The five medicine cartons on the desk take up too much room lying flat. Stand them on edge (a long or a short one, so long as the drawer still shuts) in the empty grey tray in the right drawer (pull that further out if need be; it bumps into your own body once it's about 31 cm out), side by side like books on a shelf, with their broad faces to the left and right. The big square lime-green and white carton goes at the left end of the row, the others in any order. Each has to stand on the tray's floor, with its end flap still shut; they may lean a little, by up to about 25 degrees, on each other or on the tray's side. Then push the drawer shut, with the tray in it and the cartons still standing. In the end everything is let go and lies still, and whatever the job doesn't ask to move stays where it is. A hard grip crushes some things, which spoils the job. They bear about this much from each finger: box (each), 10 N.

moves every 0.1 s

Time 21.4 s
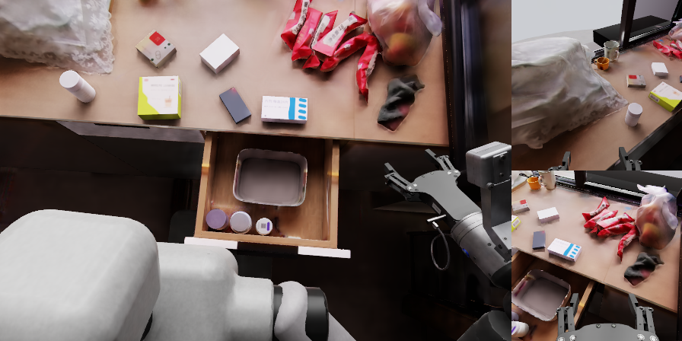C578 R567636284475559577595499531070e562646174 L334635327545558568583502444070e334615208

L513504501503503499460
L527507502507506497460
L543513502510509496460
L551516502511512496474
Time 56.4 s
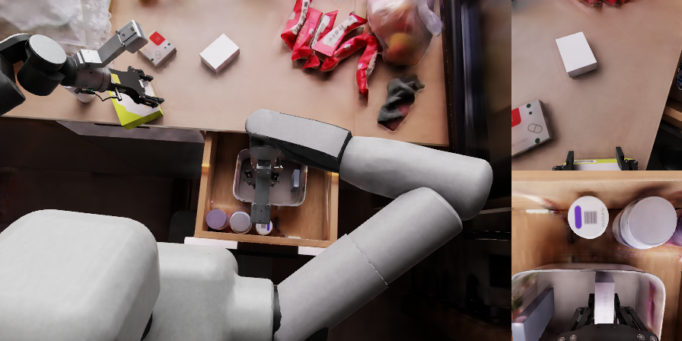C578 R502712285498598482400500510024e567609267 L433683343546585526546503411061e345613271

L475502492499484500500
L478501492500486500500
Re498495501 L480501491500488500500
Re498495501 L483501491499490499500
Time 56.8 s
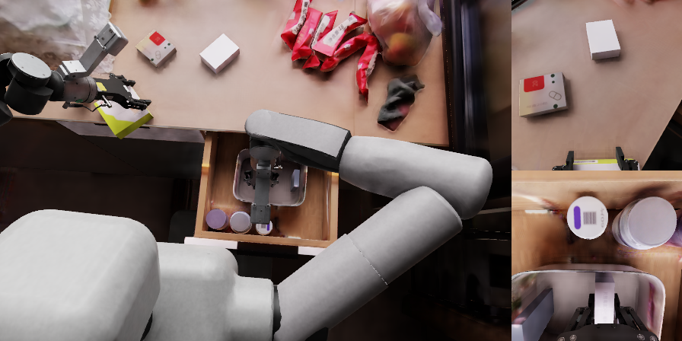C578 R502712285498598482400500510024e567609267 L424684340540585535563503422061e339616263

L484501491499490499500
L487501492499492500500
L490501493499494500500
L495501496499497500500
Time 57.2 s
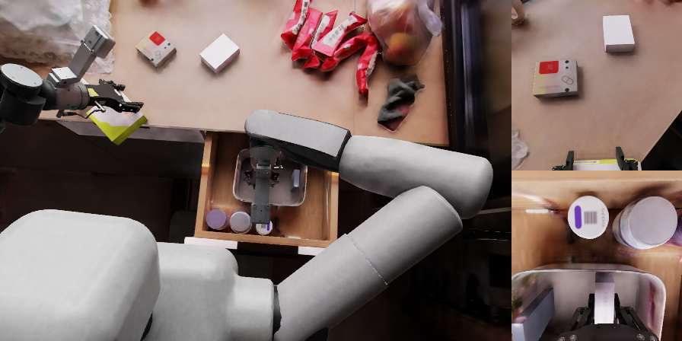C578 R502712285498598482400500510024e566609267 L420684339536585539571502430061e337617259

L499501497
L500501498
L500501498
L500501498
L500501498
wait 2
R500500500500501500534 L503498501500500500489
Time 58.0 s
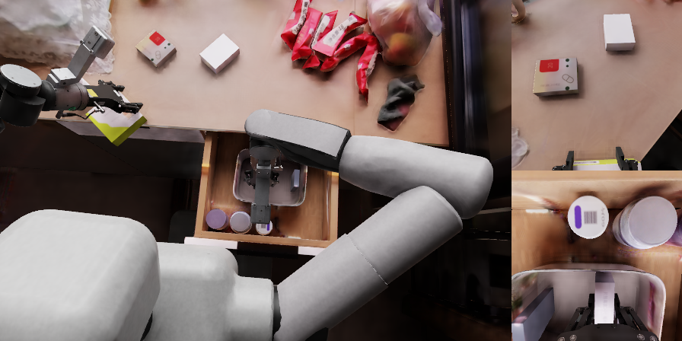C578 R502712285498598482400500510029e566608267 L419684338536585539571502430059e337617259

R500500500500501500534 L505495503500500500489
R501500499500500500523 L508489510500500500493
R500499499500500500506 L509483516
R500492500 L512479527
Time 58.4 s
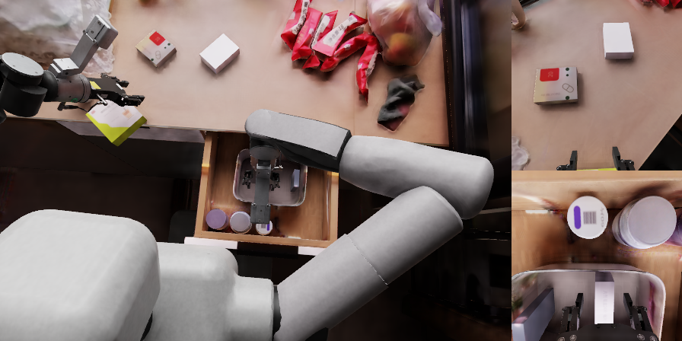C578 R502711285498598482401500510057e566608266 L423680342536585538571501430051e340615264

R499486500 L515478535501499500500
R490479504502502503500 L519481546
R482473506503504506500 L522486554501498500500
R469471512505507511500 L523490558e540483540
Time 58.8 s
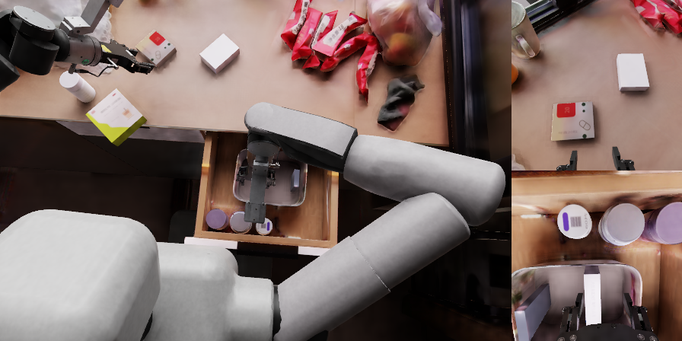C578 R497703286491598484401493515057e567606264 L431673361536585539572501431051e351610277

R458472516507509515500 L525492557500498499500e545484538
R449475518508511518500 L521491555
R444477519508513520500 L520492552501498500500
R442479519509513522500 L516495541
